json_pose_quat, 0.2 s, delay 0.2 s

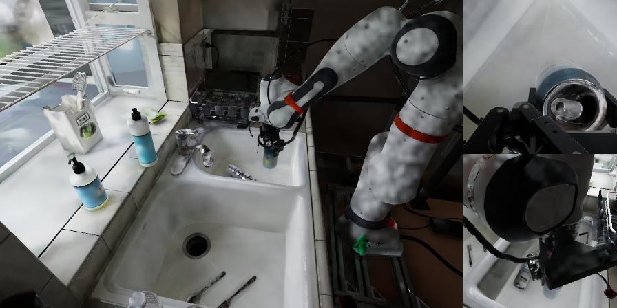R 351 -243 -13, -8 -8 -99, -69 72 -1, 66. Camera 308 615 666, 19 -74 -64, -97 -25 0
{"arm": {"position": [0.351, -0.243, -0.013], "rotation": [0.052, 0.373, -0.926, 0.025], "gripper": 0.066}}

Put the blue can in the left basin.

{"arm": {"position": [0.342, -0.238, -0.004], "rotation": [0.064, 0.373, -0.925, 0.025]}}
